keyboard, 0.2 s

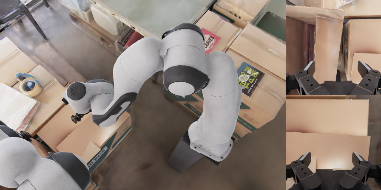R -278 1058 393, -13 98 12, 64 -1 77, 85. L -553 1053 214, 0 100 -1, 64 0 77, 85. Camera 1557, 0 91 42, 100 0 0

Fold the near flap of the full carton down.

esc
